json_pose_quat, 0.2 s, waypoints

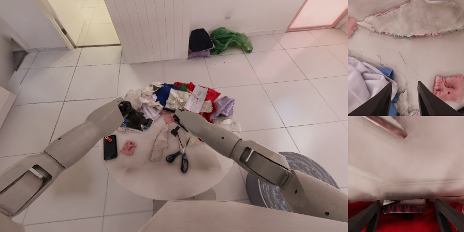R 559 0 19, 18 -17 -97, 68 74 0, 72. L 498 263 127, -9 -25 -96, -94 35 0, 35. Base. Head 0 62. Camera 162 60 894, 47 2 -88, 0 -100 -2
{"right": {"position": [0.559, 0.000, 0.019], "rotation": [0.119, 0.360, 0.924, -0.049], "gripper": 0.072}, "left": {"position": [0.498, 0.263, 0.127], "rotation": [0.110, 0.567, -0.813, 0.075], "gripper": 0.035}, "base": [0.000, 0.000, 0.000], "head": [0.000, 1.081]}

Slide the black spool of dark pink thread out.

{"right": {"position": [0.559, 0.000, 0.013], "rotation": [0.119, 0.357, 0.925, -0.048], "gripper": 0.073}, "left": {"rotation": [0.111, 0.568, -0.812, 0.074], "gripper": 0.036}}
